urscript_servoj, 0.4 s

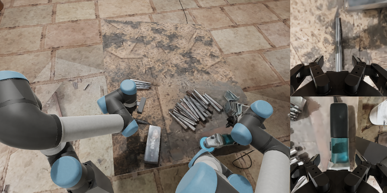R joints -265 -118 144 -116 -90 36, 279 -415 121, 0 -1 -100, -97 -26 0, 85. L joints -169 -86 131 -135 -90 51, 366 141 66, 0 0 -100, -99 17 0, 69. Camera -104 37 1010, 54 3 -84, 9 -100 3
servoj([-4.6199, -2.0641, 2.5192, -2.0257, -1.5749, 0.6250]) # right
rq_move(0) # right
servoj([-2.9440, -1.5044, 2.2896, -2.3536, -1.5722, 0.8845]) # left
rq_move(49) # left

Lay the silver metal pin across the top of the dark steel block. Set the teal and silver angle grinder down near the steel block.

servoj([-4.6375, -2.0123, 2.5746, -2.1331, -1.5750, 0.5898]) # right
servoj([-2.9505, -1.4638, 2.3104, -2.4152, -1.5722, 0.8595]) # left
rq_move(108) # left
